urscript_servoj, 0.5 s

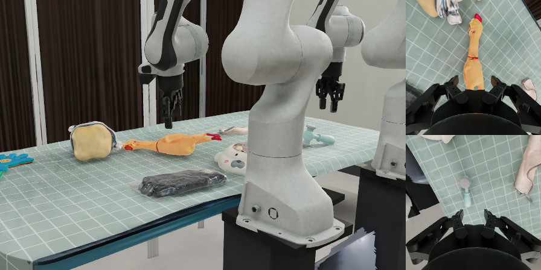R joints -42 -17 27 -164 14 148 -145, 330 -363 129, -1 0 -100, 95 -31 -1, 55. L joints 2 10 -11 -141 -17 159 -78, 510 158 113, 13 -16 -98, 62 -76 21, 85. Camera -596 895 401, 77 -59 -24, -61 -79 1
servoj([-0.7407, -0.2950, 0.4736, -2.8698, 0.2491, 2.5885, -2.5378]) # right
rq_move(90) # right
servoj([0.0395, 0.1734, -0.1929, -2.4588, -0.2962, 2.7717, -1.3539]) # left
rq_move(0) # left

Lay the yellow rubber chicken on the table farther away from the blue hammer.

halt
